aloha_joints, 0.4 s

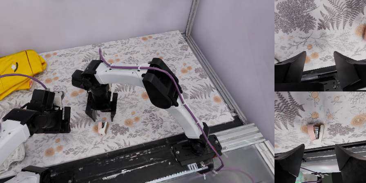R joints 54 128 109 -74 -2 69, 210 51 72, -5 0 -100, -26 -97 1, 73. L joints -24 60 38 -42 -3 -9, 198 230 84, 44 -11 -89, -24 -97 0, 66. Camera -194 5 795, 56 -15 -81, -25 -97 0
[-0.418, 1.043, 0.657, -0.735, -0.049, -0.152, 0.72, 0.936, 2.227, 1.902, -1.285, -0.043, 1.198, 0.80]

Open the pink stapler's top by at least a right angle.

[-0.418, 1.043, 0.657, -0.735, -0.049, -0.152, 0.72, 0.953, 2.270, 1.843, -1.174, -0.047, 1.240, 0.72]
